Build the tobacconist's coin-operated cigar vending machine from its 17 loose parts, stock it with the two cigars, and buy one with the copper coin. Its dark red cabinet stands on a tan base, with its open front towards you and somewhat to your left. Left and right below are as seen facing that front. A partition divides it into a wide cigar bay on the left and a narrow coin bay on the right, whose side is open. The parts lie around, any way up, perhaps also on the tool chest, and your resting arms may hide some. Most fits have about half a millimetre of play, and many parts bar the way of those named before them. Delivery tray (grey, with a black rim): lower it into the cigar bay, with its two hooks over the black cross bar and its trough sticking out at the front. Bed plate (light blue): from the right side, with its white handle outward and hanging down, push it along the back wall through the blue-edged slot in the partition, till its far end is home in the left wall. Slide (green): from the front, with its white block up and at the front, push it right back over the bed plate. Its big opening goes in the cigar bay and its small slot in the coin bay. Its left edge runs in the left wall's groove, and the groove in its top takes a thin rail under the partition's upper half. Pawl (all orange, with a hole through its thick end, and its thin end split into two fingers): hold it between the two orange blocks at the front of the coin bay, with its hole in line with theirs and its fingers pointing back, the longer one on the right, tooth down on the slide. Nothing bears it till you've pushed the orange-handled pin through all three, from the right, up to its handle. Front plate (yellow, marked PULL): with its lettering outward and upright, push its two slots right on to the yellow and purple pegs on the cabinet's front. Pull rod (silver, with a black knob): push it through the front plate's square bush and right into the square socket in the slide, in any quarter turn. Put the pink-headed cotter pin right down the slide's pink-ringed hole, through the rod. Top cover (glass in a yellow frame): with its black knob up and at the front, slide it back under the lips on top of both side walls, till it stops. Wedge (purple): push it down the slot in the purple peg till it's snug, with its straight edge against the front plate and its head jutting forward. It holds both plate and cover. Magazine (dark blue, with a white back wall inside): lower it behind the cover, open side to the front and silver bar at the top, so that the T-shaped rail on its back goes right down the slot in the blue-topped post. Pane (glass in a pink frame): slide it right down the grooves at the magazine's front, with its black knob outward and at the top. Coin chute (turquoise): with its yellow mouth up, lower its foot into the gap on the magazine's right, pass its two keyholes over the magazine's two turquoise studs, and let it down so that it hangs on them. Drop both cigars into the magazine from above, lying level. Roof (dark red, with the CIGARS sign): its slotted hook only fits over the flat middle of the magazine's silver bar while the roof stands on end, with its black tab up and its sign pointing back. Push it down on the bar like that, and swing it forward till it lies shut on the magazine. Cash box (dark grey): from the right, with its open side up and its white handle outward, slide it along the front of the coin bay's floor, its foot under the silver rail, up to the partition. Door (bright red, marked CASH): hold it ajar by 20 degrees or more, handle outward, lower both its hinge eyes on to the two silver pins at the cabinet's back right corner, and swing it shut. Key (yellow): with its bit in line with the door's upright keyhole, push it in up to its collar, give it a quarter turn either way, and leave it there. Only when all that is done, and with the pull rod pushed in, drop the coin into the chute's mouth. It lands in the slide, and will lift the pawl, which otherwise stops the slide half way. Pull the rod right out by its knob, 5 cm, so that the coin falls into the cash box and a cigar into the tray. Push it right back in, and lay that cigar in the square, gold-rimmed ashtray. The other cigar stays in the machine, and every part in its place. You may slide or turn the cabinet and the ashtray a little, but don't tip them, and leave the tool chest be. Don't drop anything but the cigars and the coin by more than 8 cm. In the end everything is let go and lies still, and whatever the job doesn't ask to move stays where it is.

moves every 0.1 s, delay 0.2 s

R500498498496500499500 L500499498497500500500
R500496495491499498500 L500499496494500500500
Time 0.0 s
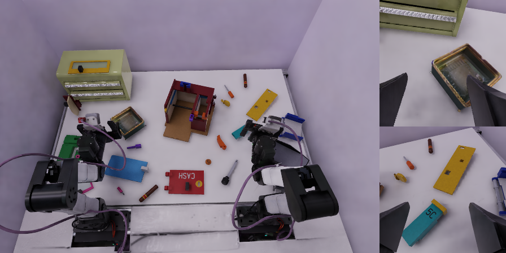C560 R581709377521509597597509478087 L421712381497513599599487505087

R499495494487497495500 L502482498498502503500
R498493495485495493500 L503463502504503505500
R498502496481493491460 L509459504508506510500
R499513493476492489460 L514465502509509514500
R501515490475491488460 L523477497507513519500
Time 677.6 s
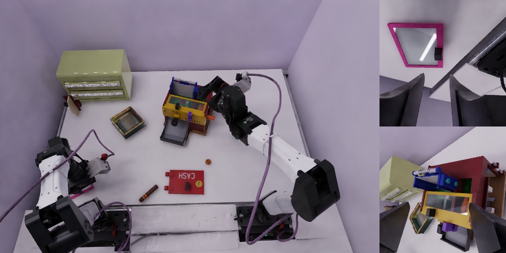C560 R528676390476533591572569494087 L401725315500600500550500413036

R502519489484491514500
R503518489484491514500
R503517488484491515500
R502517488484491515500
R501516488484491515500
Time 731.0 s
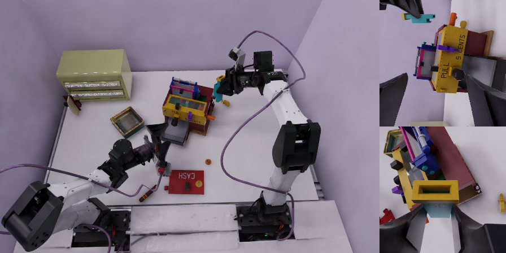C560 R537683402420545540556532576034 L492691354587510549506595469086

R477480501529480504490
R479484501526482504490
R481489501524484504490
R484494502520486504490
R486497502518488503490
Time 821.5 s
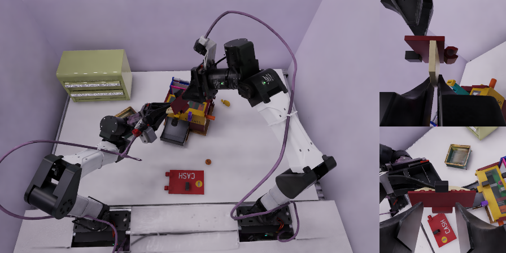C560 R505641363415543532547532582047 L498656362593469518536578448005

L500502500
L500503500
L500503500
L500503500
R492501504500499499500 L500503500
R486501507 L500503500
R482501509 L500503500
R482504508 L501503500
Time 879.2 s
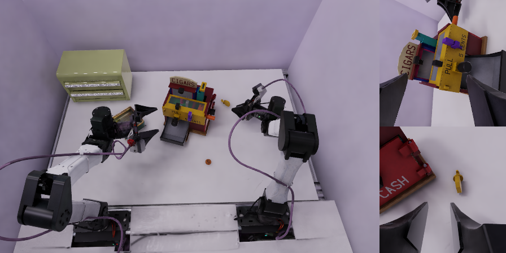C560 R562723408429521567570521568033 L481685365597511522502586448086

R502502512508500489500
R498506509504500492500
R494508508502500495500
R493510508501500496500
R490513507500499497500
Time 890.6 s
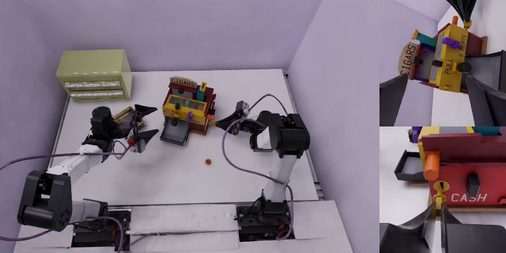C560 R538717381404500527527502596008 L481685365597511522502586448086

hold
R499499502
R499499503
R498500503
R498500503
R498501502500499500494
R498500502
R498500502
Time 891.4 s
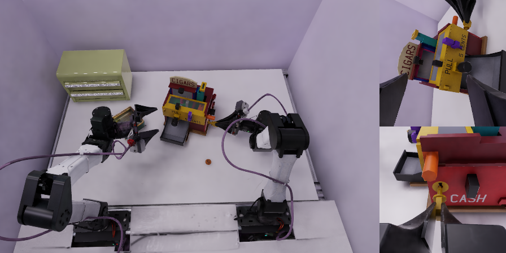C560 R537717382404500527527501596008 L481685365597511522502586448086

R497500501501499500494
R496500500
R496500500
R496499501500500500494
R496499501
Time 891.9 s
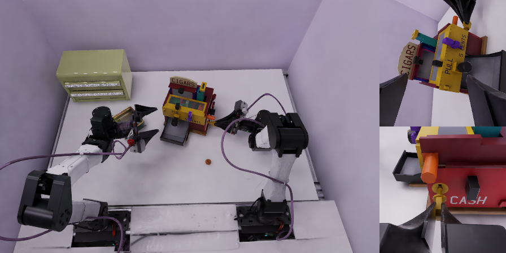C560 R536717382403500526526501597008 L481685365597511522502586448086

R495499501499501501494
R494499501
R494499501
R495500501
hold
hold
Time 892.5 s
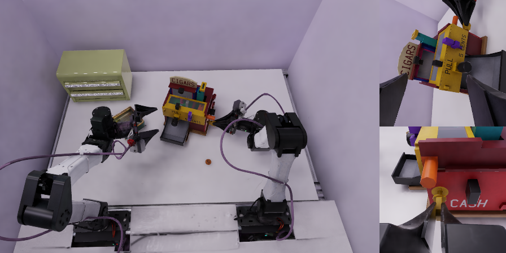C560 R534717383404499527527501596008 L481685365597511522502586448086

hold
R499500500
R497500501500500501494
R496500501
R495500501500500502494
R495499501
R494499500
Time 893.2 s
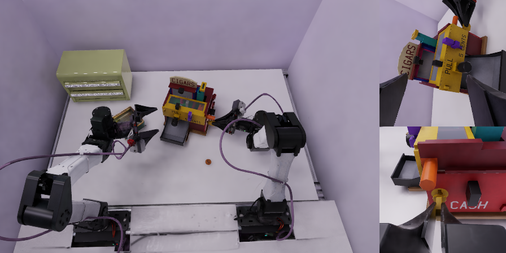C560 R534717383404499527527501596008 L481685365597511522502586448086

R494499500
R494499500
R495499500
R496499499
R497499499
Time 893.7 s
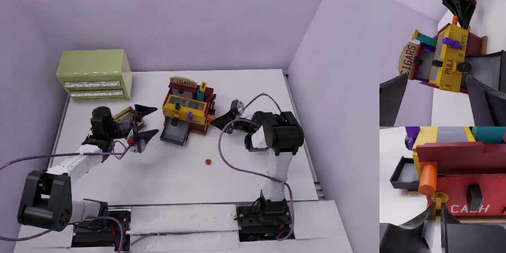C560 R532717384404498528528502596008 L481685365597511522502586448086

R497499500
R497499499
R497499499
R497499499
R497499500
R497499500
R497499500
R497499500
R497499500
R497500500
R497499500
R497499500
R499499501493500503494
R501499503485500505494
R501500503479499506494
R501500503477499507494
R501500503475499507494
R501500503474500508494
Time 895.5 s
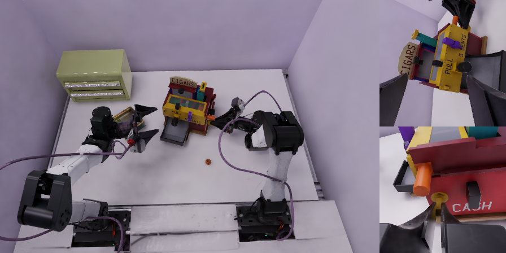C560 R532717384404497529528516595008 L481685365597511522502586448086

R501500503474500508494
R501501503474500508494
R501501503473500508494
R501501503473500508494
R501501503473500508494
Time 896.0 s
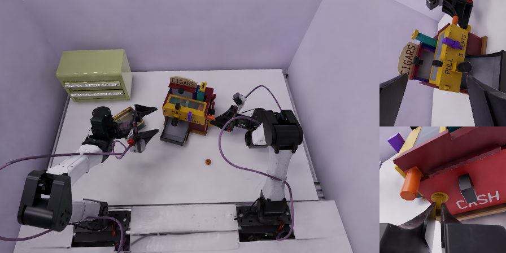C560 R532717385405498530525548584008 L481685365597511522502586448086

R501501503473500508494
R501501503473500508494
R501501503473500508494
R501502503473500508494
R501502503473500508494
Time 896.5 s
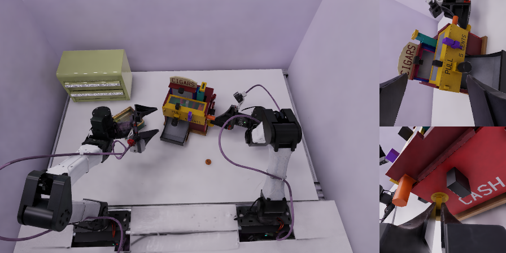C560 R533718386405498530519574565008 L481685365597511522502586448086

R500502502473500508494
R500502502473500508494
R500502502473500508494
R500502502473500508494
R500502501473500508494
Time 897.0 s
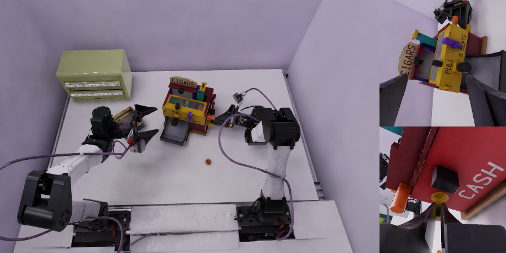C560 R533719386405499531511592539008 L481685365597511522502586448086

R500502501473500508494
R500502501473500508494
R500502501473500508494
R500501501480500506494
R500501501487500504494
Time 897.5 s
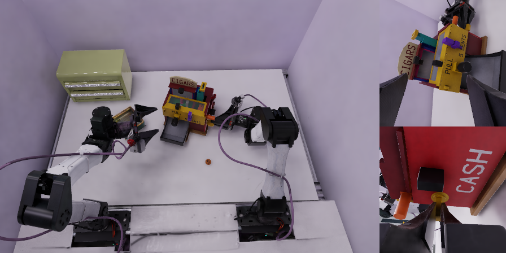C560 R533719387405500531503599512008 L481685365597511522502586448086

R500500501493500502494
R500499500497500501494
hold
hold
hold
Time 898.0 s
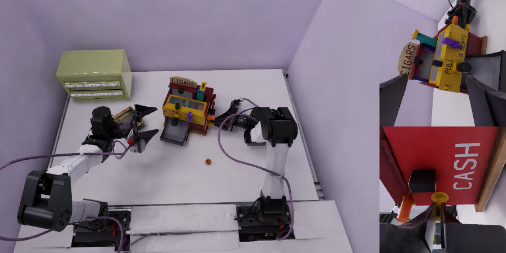C560 R533720387405500531499600497008 L481685365597511522502586448086

R500499501500500500520
R500499500500500500520
R500499500501500500518
R505500501
R509500503
R508500502
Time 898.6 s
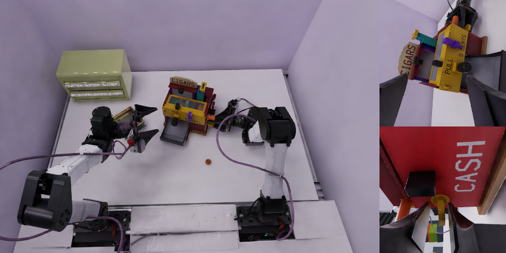C560 R530719386404500529499600496026 L481685365597511522502586448086

R507500502
R506500501
R503500500
hold
R499500498
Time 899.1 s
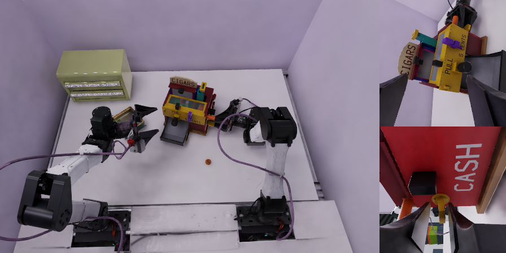C560 R532719387405500531499600496026 L481685365597511522502586448086

hold
hold
hold
R507501495
R514501492500499500500
R521505490498499499500
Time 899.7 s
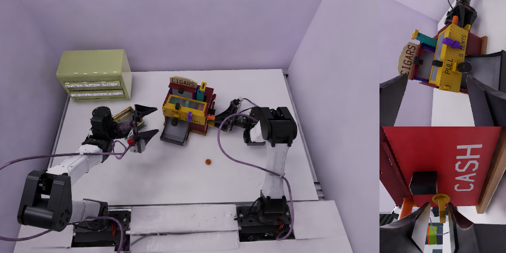C560 R532719387405500531499600497026 L481685365597511522502586448086

R525508488496499499500
R522507487494500498524
R519505486493501498524
R513502485492501498518
R509497486493501497500
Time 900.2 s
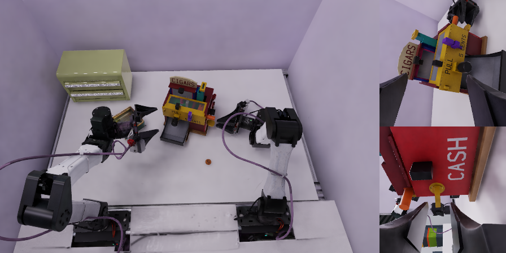C560 R541722385406502534500600493049 L481685365597511522502586448086

R507497487493502496500
R506498487493502496500
R506500487492503496500
R506503487491504495500
R505504487490505494500
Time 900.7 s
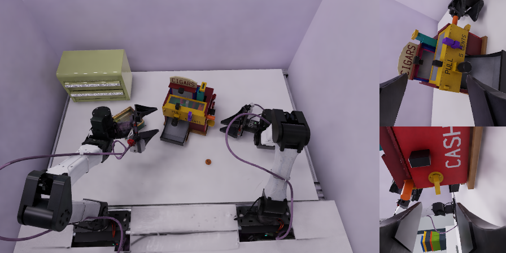C560 R544721382407507536504599489050 L481685365597511522502586448086

R504503486490505494500
R504503486489505493500
R504505484489505493500
R503506483488505492500
R501507481488505492500
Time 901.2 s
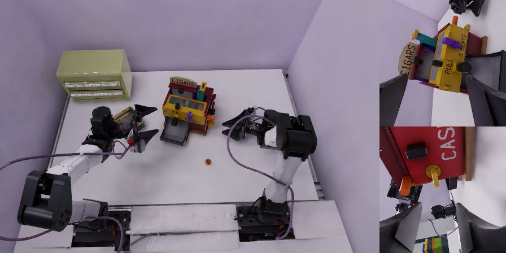C560 R545720378410516540510598482050 L481685365597511522502586448086

R501507480487504491500
R500506480487504491500
R499506479487503491500
R498506477487503490500
R497507476486503490500
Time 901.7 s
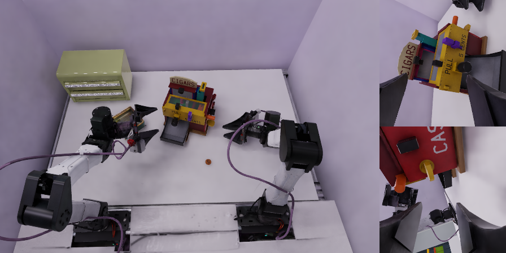C560 R546720374415530544519594473050 L481685365597511522502586448086

R497507475486502489500
R494507475486501489500
R494508474486501489500
R494507474485501488500
R495506475485501487500
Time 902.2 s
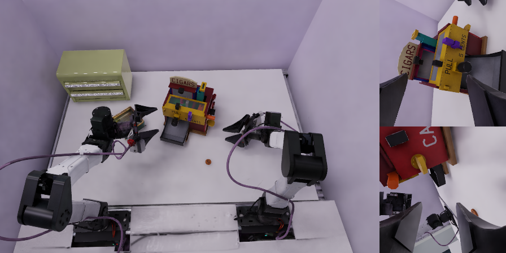C560 R546720369422545544529588463050 L481685365597511522502586448086

R495506475485501486500
R495505477485501486500
R495502479486501485500
R496500481487501484500
R496499481487502483500
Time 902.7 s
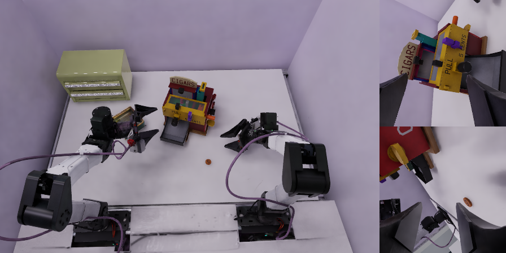C560 R544721362431562537542576451050 L481685365597511522502586448086

R496499481486502483500
R496500480485503482500
R496500480484504482500
R496501480484504481500
R496500479484504480500
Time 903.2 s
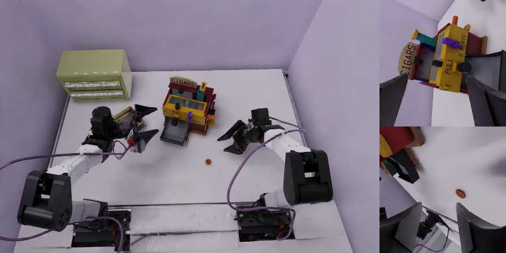C560 R542721357444578529556561444050 L481685365597511522502586448086

R497500479485504480500
R497501479485505479500
R497503478484505478500
R497505479484505478500
R497506479484505478500
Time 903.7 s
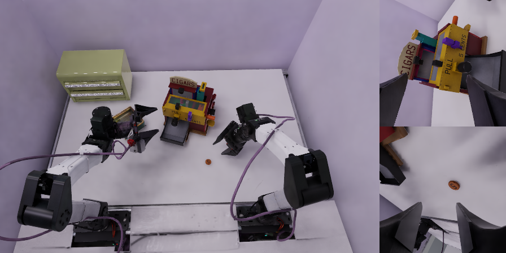C560 R538720353463591520567541438050 L481685365597511522502586448086

R499506480485505478500
R499505481486505478500
R500505482487504478500
R497504488491504482500
R497504492493503485500
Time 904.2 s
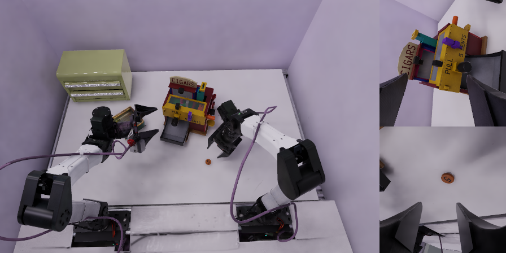C560 R533721349482598508574519435050 L481685365597511522502586448086

R496503496496503489500
R499502497497503491500
R502504494496503492500
R505507492495503492500
R505509490495502492500
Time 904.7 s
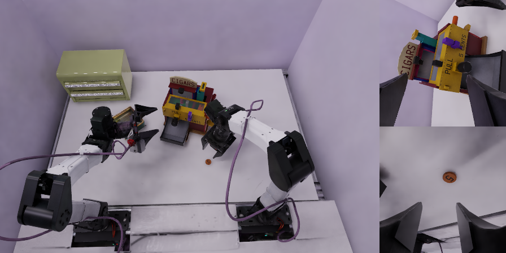C560 R529722350491599506575511434050 L481685365597511522502586448086

R505510489494501492500
R505510489494501493500
R506509489494501493500
R506506490495502494500
R506504490496502494500
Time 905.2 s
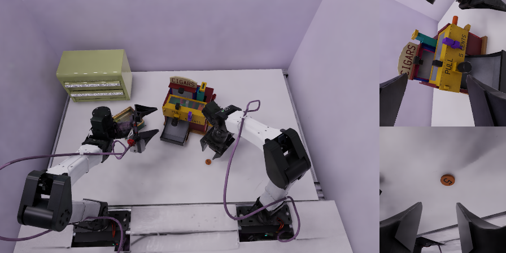C560 R529724349494600504575507434050 L481685365597511522502586448086

R505503491496501495500
R506503490496501495500
R506502490496501495500
R506502490496501495500
R505502492497501495500
R504502494497501496500
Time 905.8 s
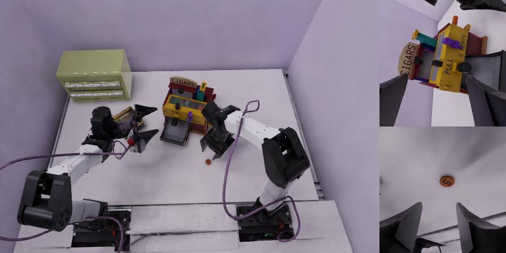C560 R529725348495600503575505434050 L481685365597511522502586448086

R503501497498501497500
hold
R500498501
R498498502
R498498502
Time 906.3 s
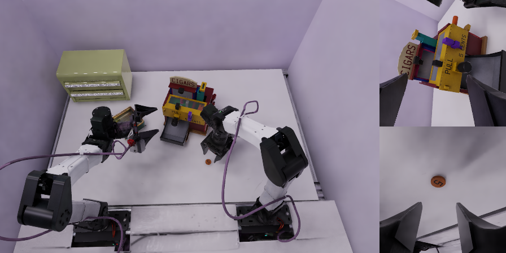C560 R531726346500600499574500433050 L481685365597511522502586448086

R499499501
R499499501
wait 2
R499507501501499501500
R499515501501498501500
R499521500
R501526498500497500500
R502526496499497499500
R502523496499497499500
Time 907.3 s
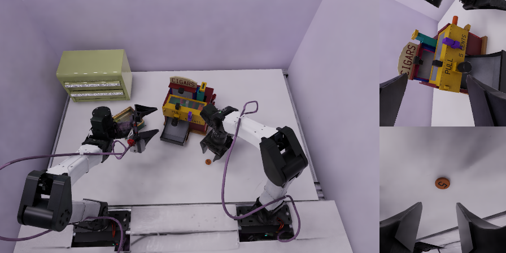C560 R530728347499600501574502433050 L481685365597511522502586448086

R502520497499497500500
R502519497
R503519496
R503518496
R504516495
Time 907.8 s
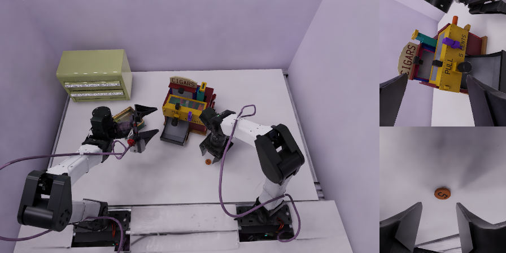C560 R530733348498600501575502434050 L481685365597511522502586448086

R504515495
R504513495
R504511494
R505510494
R505509494
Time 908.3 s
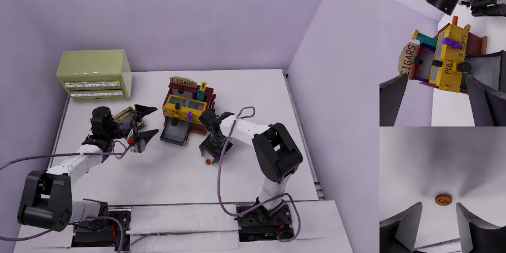C560 R529736348498600502575502434050 L481685365597511522502586448086

R505509493
R505509493
R505508494
R503505497
hold
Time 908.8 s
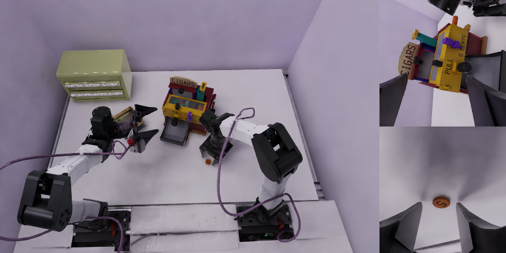C560 R530737347499600501575501434050 L481685365597511522502586448086

hold
hold
hold
hold
R499500499500500500460
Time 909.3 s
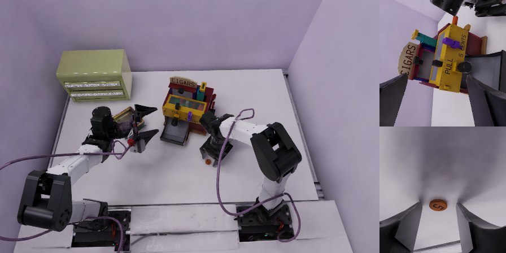C560 R531738346499600500576501435050 L481685365597511522502586448086

R499500499500500500460
R500500499500500500461
R500500500500501500476
R500500500500501500476
R500499500500501500476
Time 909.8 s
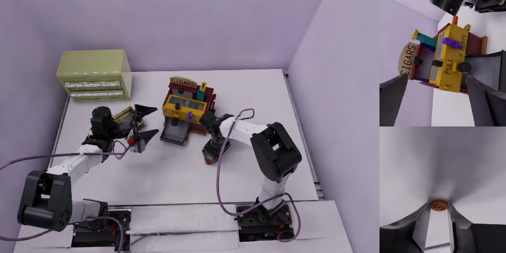C560 R531738346499600500576501435025 L481685365597511522502586448086

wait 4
R502493497499500499490
R504487494498500498490
R502479498500499500490
R501470503502497501490
R498461512509494505490
R495455519514490508490
R497454521519486510490
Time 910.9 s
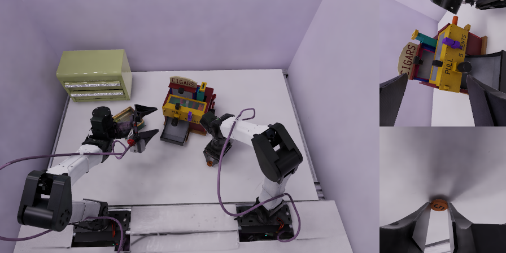C560 R532736344501600498577498436025 L481685365597511522502586448086

R499454523521484510490
R499456526523483510490
R499458528523482510490
R497460529524481510490
R496461530524481510490
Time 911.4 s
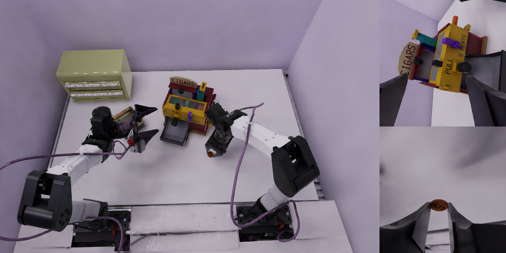C560 R531720350487597519585520451025 L481685365597511522502586448086

R493460531525480510490
R491459532526480511490
R490458532527479511490
R490456533528479511490
R489455533528479511490
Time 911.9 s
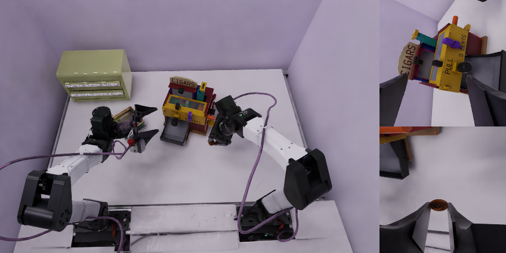C560 R531709359473589537589538475025 L481685365597511522502586448086

R488453533529479510490
R488452533529479510490
R487449533531479510490
R488445533532479511490
R487441533534479511490
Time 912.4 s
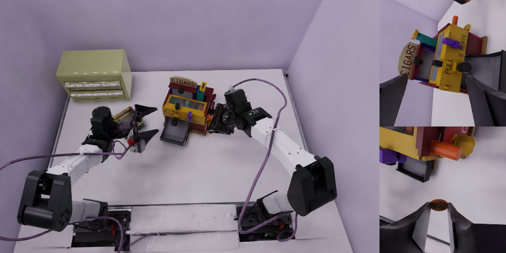C560 R530700366458577548588548500025 L481685365597511522502586448086

R487438532534478511490
R487437532535478511490
R488435531536479511490
R488432532537479511490
R488433531537479510490
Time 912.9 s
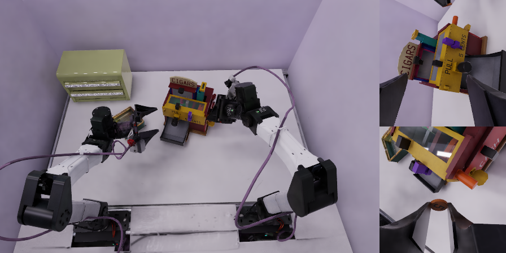C560 R529690375440558555579552532025 L481685365597511522502586448086

R489434530537480509490
R490439529535480508490
R491444526534481507490
R491448525533482507490
R492449524533482506490
